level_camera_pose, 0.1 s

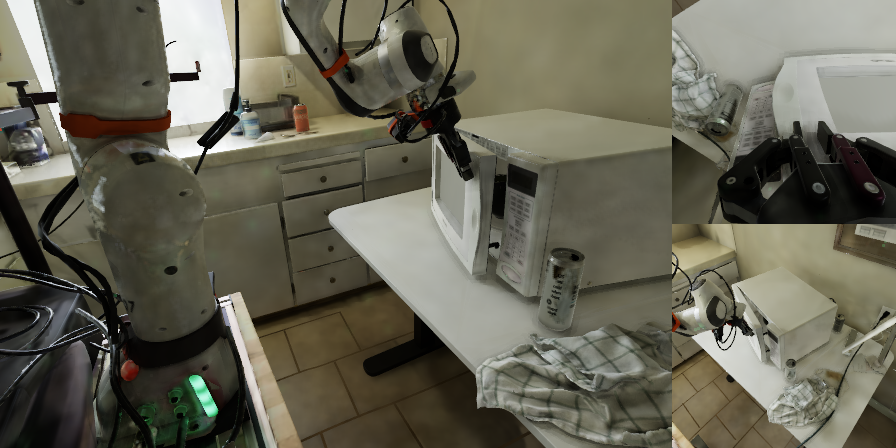R 260 251 758, 42 91 -2, 3 1 100, 26. Camera 516, -4 42 91, 100 9 0
R565563440542591498503501600026

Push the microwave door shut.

R573562443542591499503500600027
